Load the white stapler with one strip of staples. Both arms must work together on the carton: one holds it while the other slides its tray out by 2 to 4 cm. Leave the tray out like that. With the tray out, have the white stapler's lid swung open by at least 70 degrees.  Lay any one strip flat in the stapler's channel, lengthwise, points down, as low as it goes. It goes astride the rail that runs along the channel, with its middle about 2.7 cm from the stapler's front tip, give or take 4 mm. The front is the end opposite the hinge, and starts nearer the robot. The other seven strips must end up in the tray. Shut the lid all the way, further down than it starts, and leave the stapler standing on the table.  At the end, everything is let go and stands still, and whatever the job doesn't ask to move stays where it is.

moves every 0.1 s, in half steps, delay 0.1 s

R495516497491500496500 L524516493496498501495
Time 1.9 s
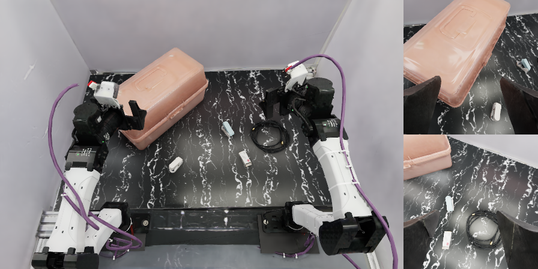C560 R555665381459538583589498545091 L440665370528526592596486475091

R491532492481502492500 L550532486489498502495
R490546490474502489500 L571544480485496503500
R491532492480502490500 L548530483489494502500
R493522493482504488493 L535532489489486502500
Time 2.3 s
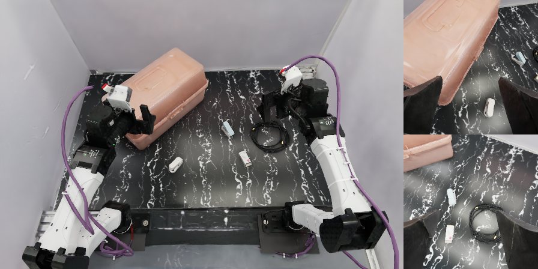C560 R554672380459547578589501546091 L450669368532531590595486471087

R493516494484504487493 L535538491487482503500
R489522494480502486494 L556548485483484505500
R493516496486502489500 L543538488487488503500
R495522495482504488495 L533538490487484503492
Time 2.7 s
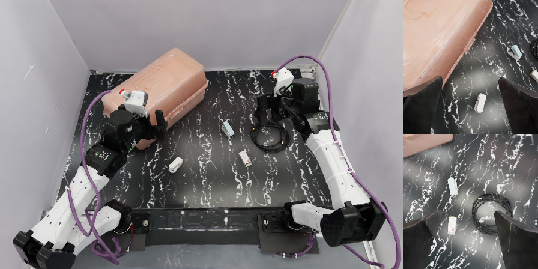C560 R552677378462558572589502545084 L460675365530537588595487473087

R493522493482504488495 L533536490487480502492
R489526494478504485500 L556540485485484501494
R493516494484502489500 L546532487489488502500
R495520495482504488495 L538528492489484502495
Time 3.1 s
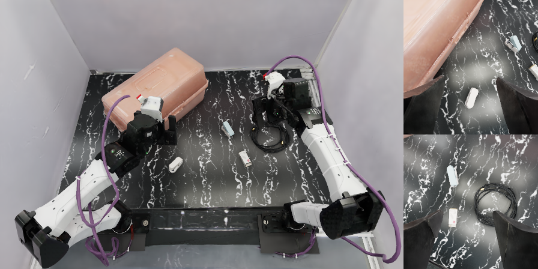C560 R550685377467569564589501545080 L469684362526547584597488477079

R493522493482506490495 L540520492492484500500
R487528491478506487500 L560526488490486500500
R491518494484504491500 L549510490494488499500
R493520494482506490495 L546504493495486497500
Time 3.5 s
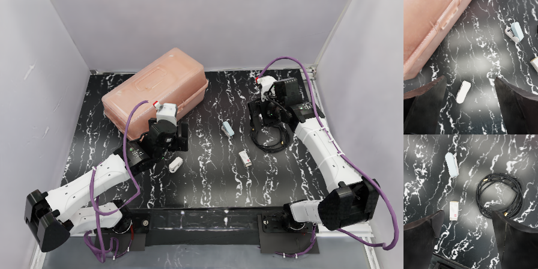C560 R549691375471578555589501545076 L477693359522555581598490480075

R493520494482506490495 L550502494495484495500
R487528493478506489500 L568510489493486496500
R489520494482504490500 L551508492495490497500
R491524492482506490500 L549512492494488499492
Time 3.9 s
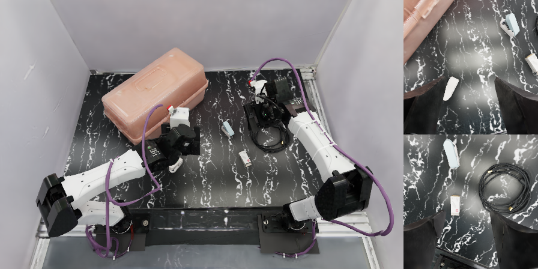C560 R547697374476585546590502544071 L487698356519560578598490484075

R491522492480506490500 L551510492492486498492
R489530492478506487500 L572516488490488498494
R491522494482506490500 L555512489494490499500
R492524490480506488491 L549516488494490501495
